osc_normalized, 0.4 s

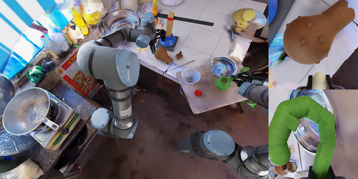R 431 -446 130, 49 62 -61, -56 -31 -77, 24. L 589 102 126, 7 -10 -99, -95 -32 -3, 22. Camera -108 3 973, 38 19 -91, 21 -97 -11

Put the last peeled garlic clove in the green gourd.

[0.000, 0.000, 0.000, 0.000, 0.000, 0.000, 0.99, -0.019, -0.417, 0.059, -0.029, -0.048, -0.015, 1.00]
